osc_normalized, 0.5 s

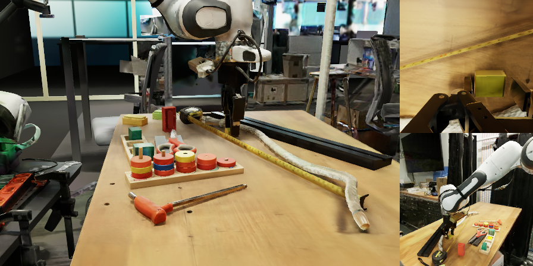R 637 174 18, 0 -1 -100, -23 97 -1, 44. Camera 600 -754 265, -4 96 -27, 100 5 0

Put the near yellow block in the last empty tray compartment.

[0.002, 0.001, -0.005, 0.000, 0.000, 0.000, 0.90]
